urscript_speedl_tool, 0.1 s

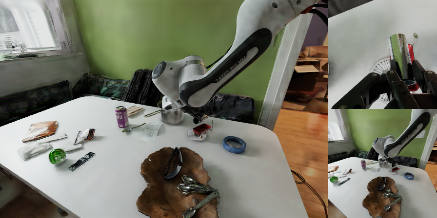R 157 346 611, 53 75 39, 58 1 -81, 30. Camera 459, -2 43 90, 100 4 0

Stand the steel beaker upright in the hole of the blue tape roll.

speedl(in_tool([0.095, 0.106, -0.036, 0.00, -1.07, 0.21]), a=5)
rq_move(255)
